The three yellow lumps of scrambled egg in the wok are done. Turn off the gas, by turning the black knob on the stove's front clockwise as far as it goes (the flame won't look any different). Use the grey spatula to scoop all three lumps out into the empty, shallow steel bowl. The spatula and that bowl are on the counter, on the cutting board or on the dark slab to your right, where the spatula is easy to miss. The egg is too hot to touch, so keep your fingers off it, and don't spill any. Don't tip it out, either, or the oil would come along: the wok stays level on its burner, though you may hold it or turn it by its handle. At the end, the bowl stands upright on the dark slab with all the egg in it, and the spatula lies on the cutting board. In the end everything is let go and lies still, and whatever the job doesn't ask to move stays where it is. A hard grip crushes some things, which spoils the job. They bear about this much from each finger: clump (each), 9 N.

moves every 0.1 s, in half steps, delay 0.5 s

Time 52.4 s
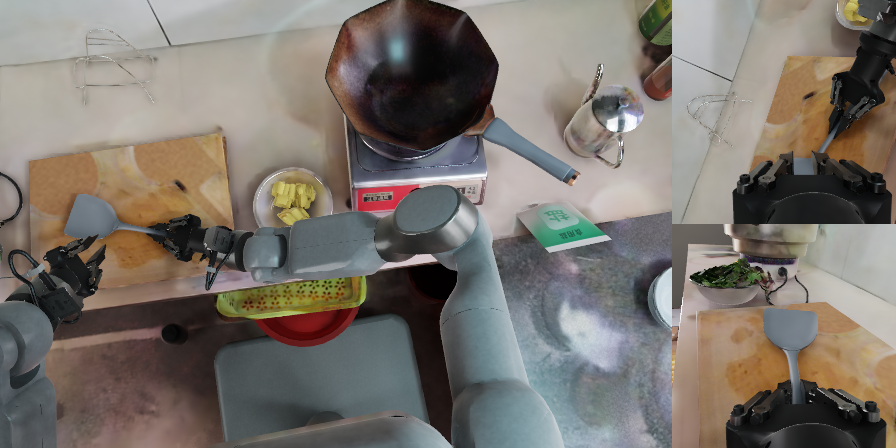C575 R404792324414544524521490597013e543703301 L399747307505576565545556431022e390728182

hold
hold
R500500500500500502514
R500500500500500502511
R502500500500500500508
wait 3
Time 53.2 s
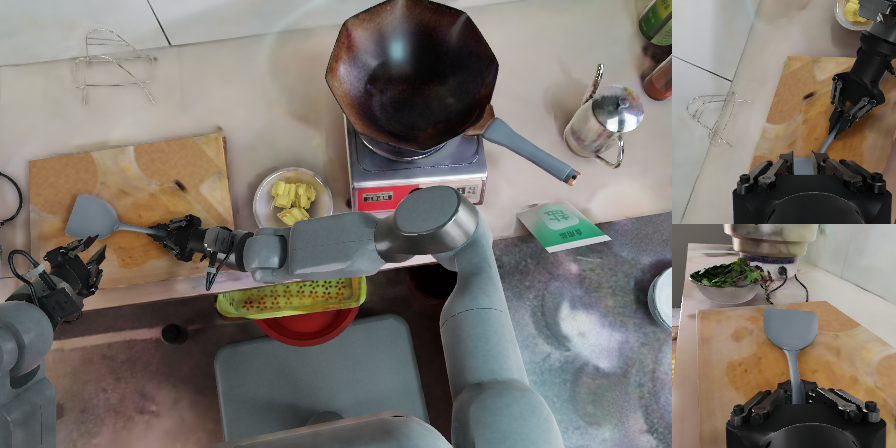C575 R405792324413544524521490597014e543703301 L399747307505576565545556431022e390728182

hold
R500490500
R500480500
R502464502498502500500
R504452502498504502500
R528438505485518504500e556496501
R552436502471532505500e581502496
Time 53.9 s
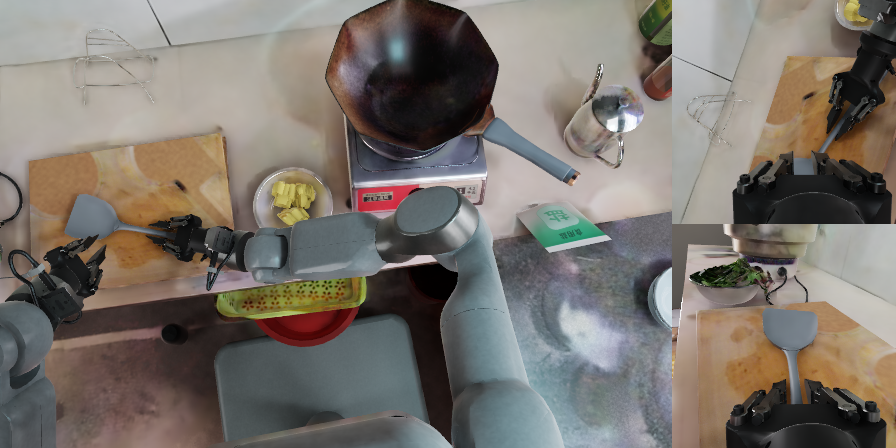C575 R405792324413544524521490597023e544703301 L399747307505576565545556431022e390728182

R575448499463540508500
R585466496461540507500
R597486495459542507500
R601494496461542507500
R603500494461542507500
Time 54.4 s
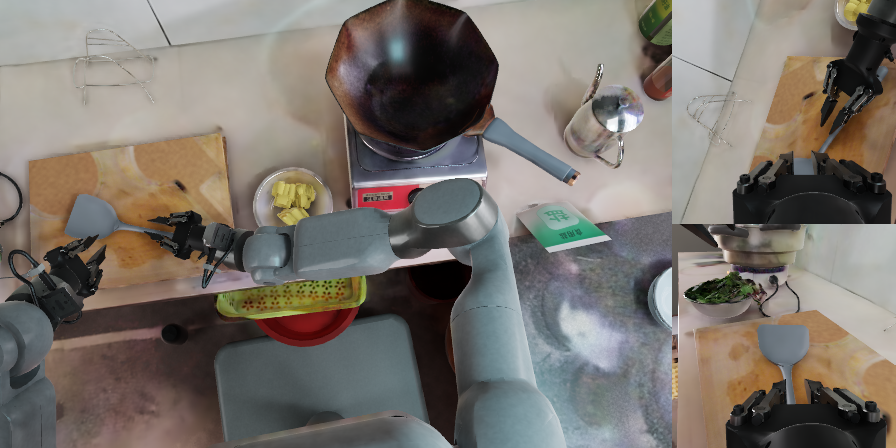C575 R408781324415545528530497595023e551700302 L399747307505576565545556431022e390728182

R605502496459542507500
R605502496459542507500
R605502498461542505500
R605502498461542505500
R605502498461544507500
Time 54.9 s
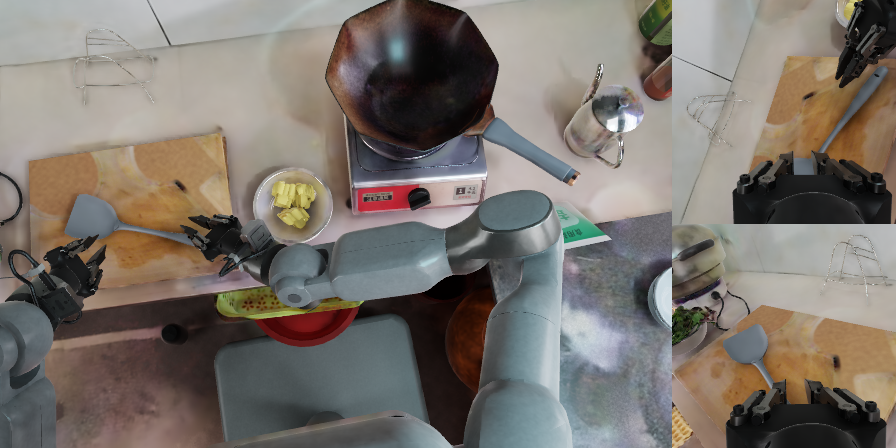C575 R431775324425552541561530573023e572702297 L399747307505576565545556431022e390728182

R605502498463544506500
R605502498461542505500
R603502498461542507500
R606502503463544506500
R603514500463542504500
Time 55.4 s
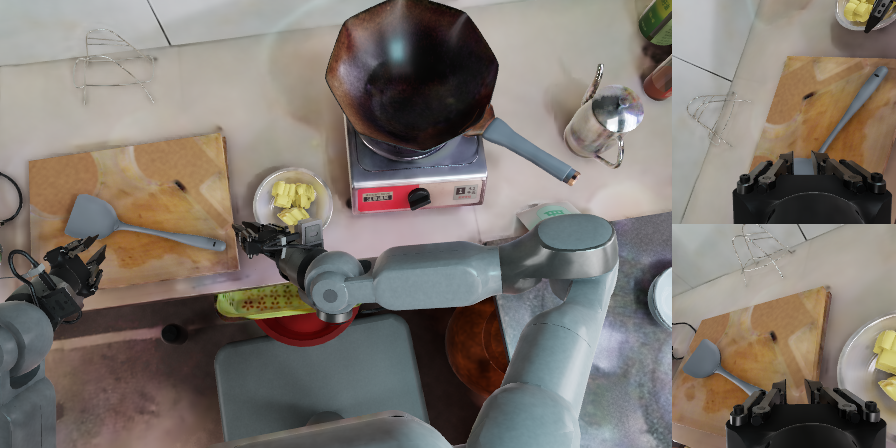C575 R456776323439564546579554530023e590702288 L399747307505576565545556431022e390728182

R595520501463540506500
R578530503469534504500
R562534505477528503500
R540530503484520502500
R528522501490512499500
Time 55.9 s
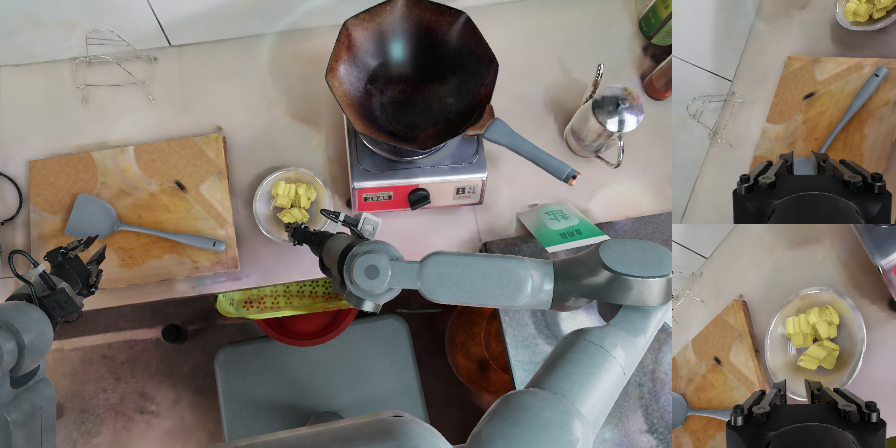C575 R481777322452577542577560478023e605698278 L399747307505576565545556431022e390728182

R512510503496506500500e501512488
R506506501e501512490
R502504498
R500504498
hold
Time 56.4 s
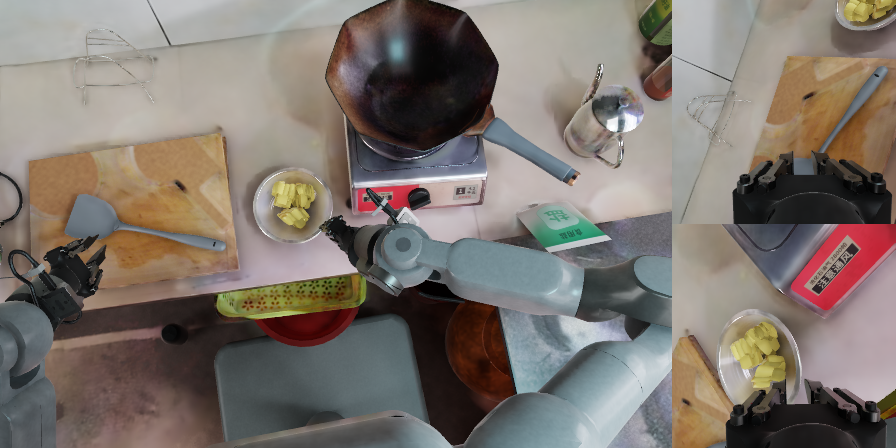C575 R496783321458584534566554448023e612696272 L399747307505576565545556431022e390728182

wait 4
R498508504
R493514505500498500500
R487524511500496500500
R484532514500494500500
R484534514
R484534514500496500500e480528502
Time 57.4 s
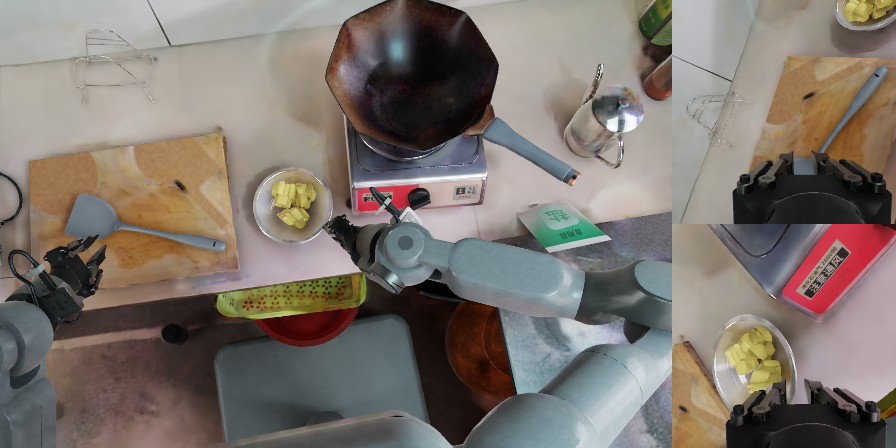C575 R497784322459584534565554446023e612697270 L399747307505576565545556431022e390728182

R485526508e484526498
R491518505498498500500
R494508501
hold
hold
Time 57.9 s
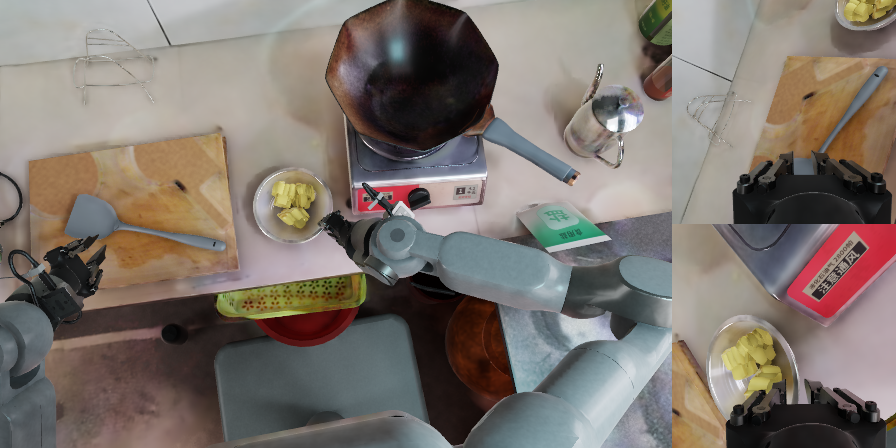C575 R494790325458584533567554449023e609701272 L399747307505576565545556431022e390728182

hold
R500498502500500500495
R500498502500500500495
R500498502500500500492
R500498502500500500492
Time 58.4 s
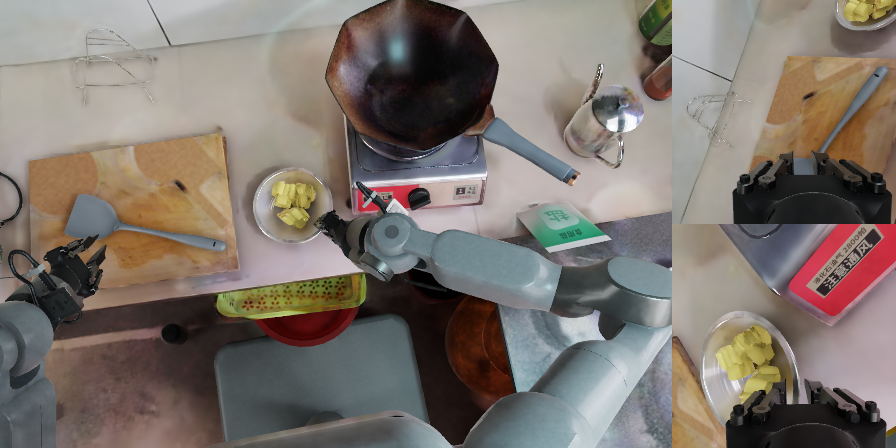C575 R493793326457585532568553449023e607704272 L399747307505576565545556431022e390728182

R500500500500500500492
R500500500500500500494
R500500500500500500495
R500500500500500500495
R500500500500500500495
R500500500500500500495
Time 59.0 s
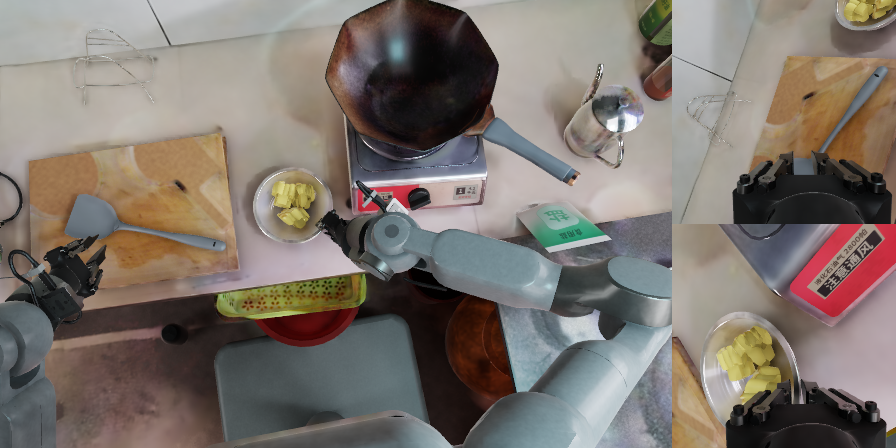C575 R493793326457585532568553449013e607704273 L399747307505576565545556431022e390728182

R500500498500500500506
hold
hold
hold
R500492500500500500490
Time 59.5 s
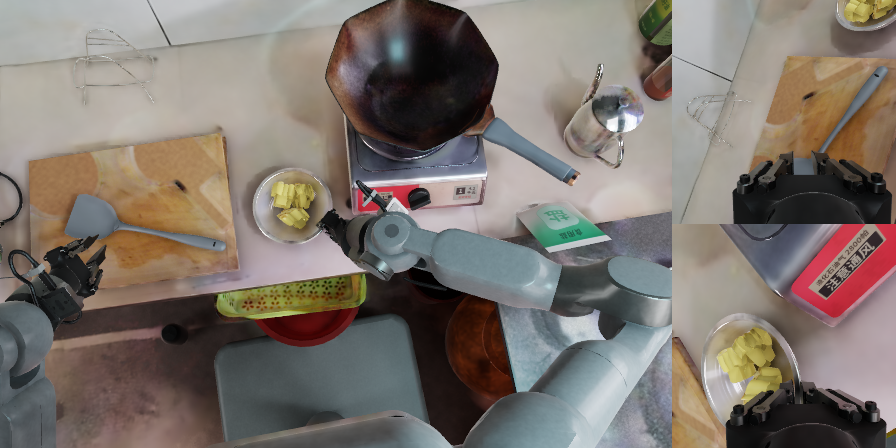C575 R493793326457585532568553449009e607704273 L399747307505576565545556431022e390728182

R500482500
R507470477
R513458459
R523460422
R533470395502496502493
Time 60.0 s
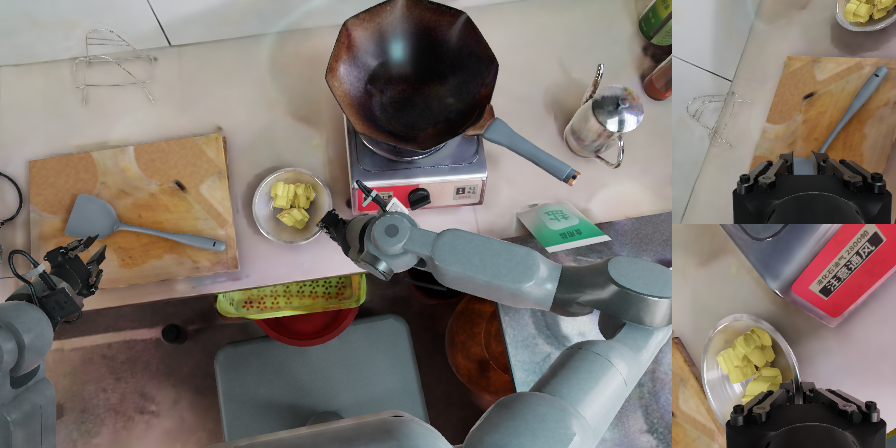C575 R492793326457585532568553449009e607703272 L399747307505576565545556431022e390728182

R542476380
R552478385
R566480403
R576484416
R596490435
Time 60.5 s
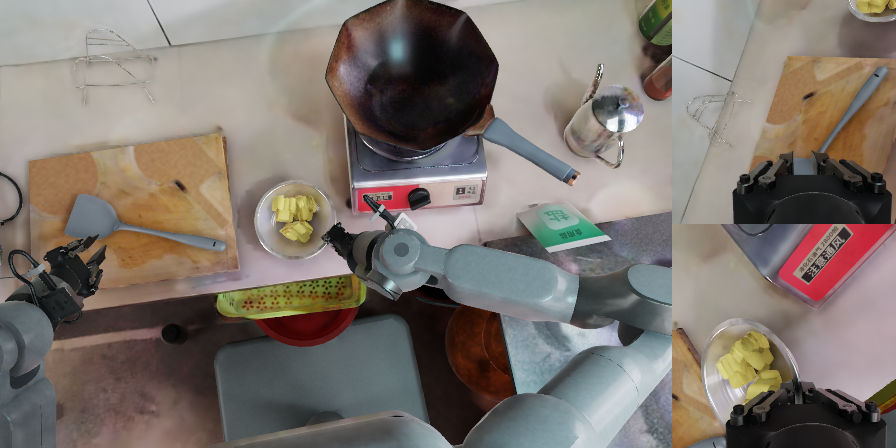C575 R497785312456584532568554450008e614697267 L399747307505576565545556431022e390728182

R607490444
R622494458
R631496467
R640498476499502494493
R645500483499502494493
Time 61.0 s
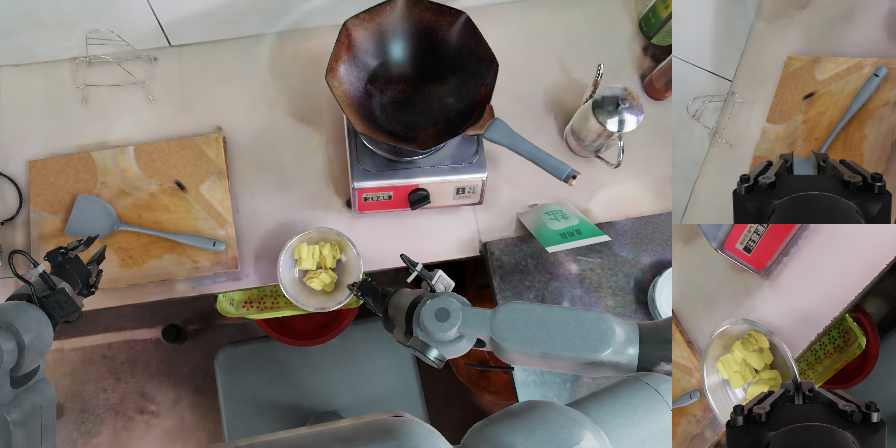C575 R510781291455584531568555451008e626682253 L399747307505576565545556431022e390728182

R649500487501504494493
R651500488501504494493
R649500485499504494493
R647498485
R645498485
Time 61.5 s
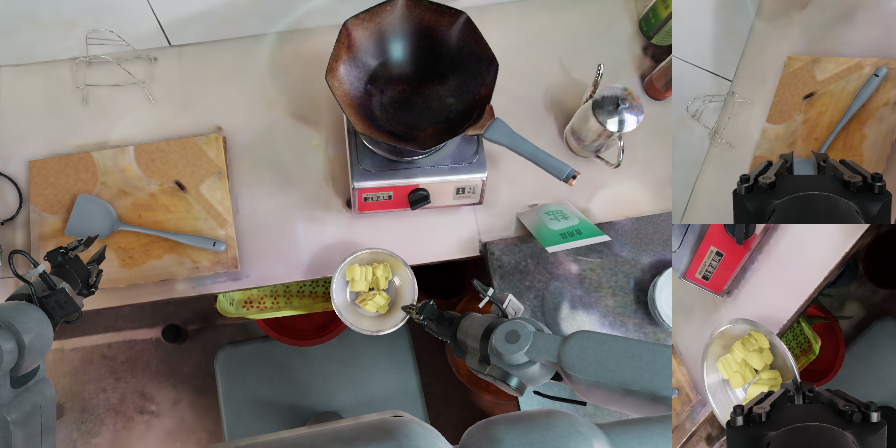C575 R537779282454583530568555451008e632651237 L399747307505576565545556431022e390728182

R643500483
R643502483500500496493
R641504481
R642506479500498496493
R638508476500496498493e506514497
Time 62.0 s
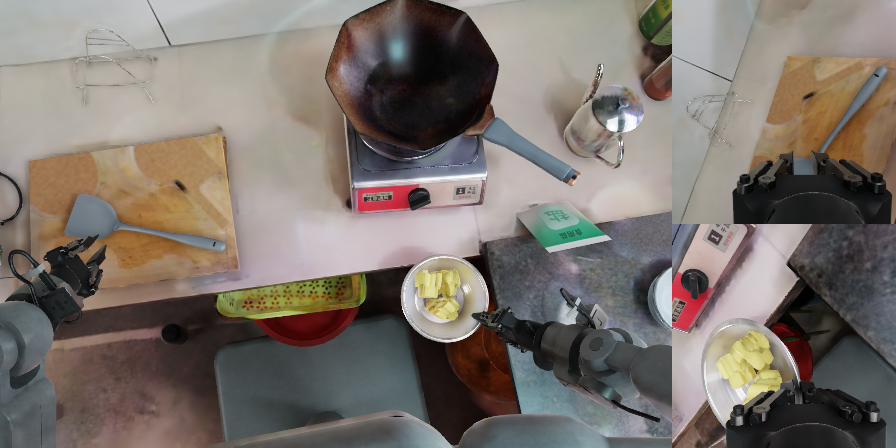C575 R570778278455584531568555450008e628629228 L399747307505576565545556431022e390728182

R638512476498494498493e512526501
R635514482500494498493
R610518487502494498493
R586526484
R545532491
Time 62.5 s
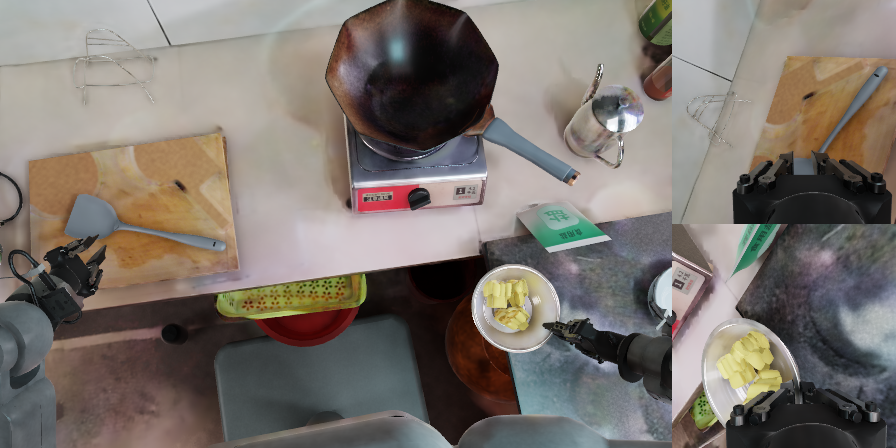C575 R603778273455584530569554452008e626625227 L399747307505576565545556431022e390728182

R519538496
R498528502
R496520502
R500508504
R500502504
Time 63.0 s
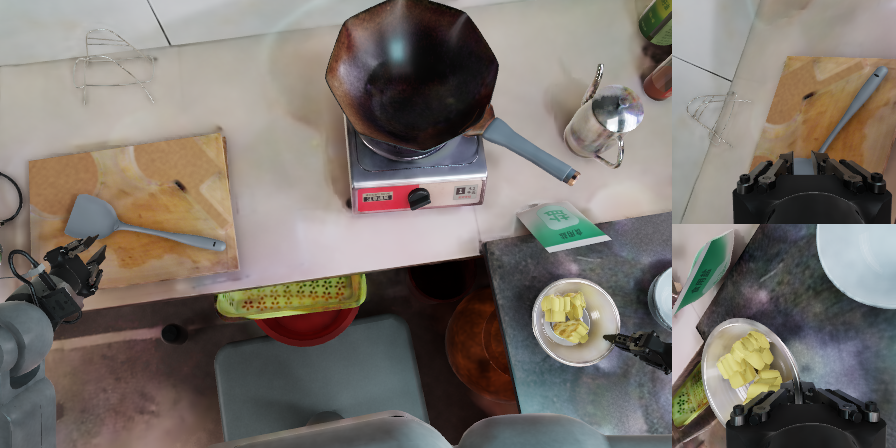C575 R631783268455585528572553455008e629634230 L399747307505576565545556431022e390728182

R500498504
R500498504
R500498504
hold
hold
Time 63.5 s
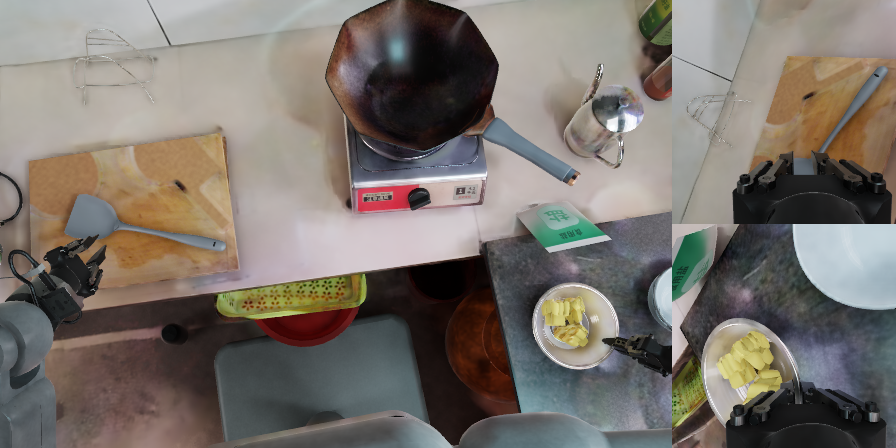C575 R631788267454585528572553455008e631638232 L399747307505576565545556431022e390728182

hold
hold
R500500502500498500515
R500500500500498500515
R500500500500500500512
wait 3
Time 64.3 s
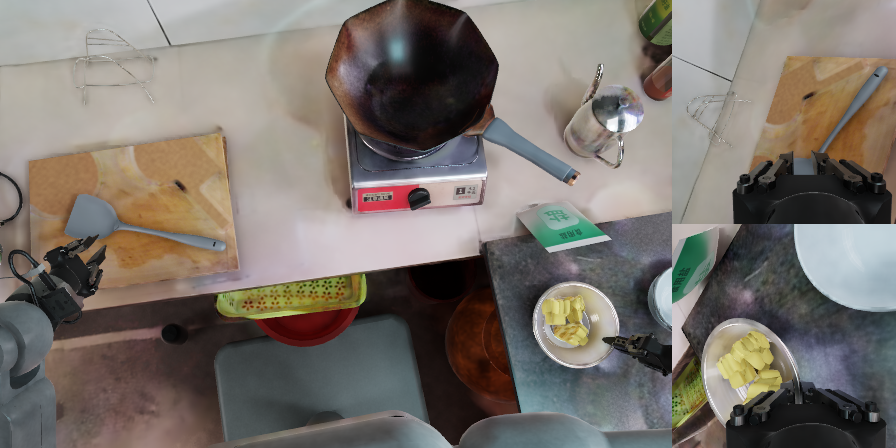C575 R631787268454584528571554455009e631638232 L399747307505576565545556431022e390728182

hold
R502494496
R507486495
R515472490
R520462488
R524448487
R522440488
R519440490
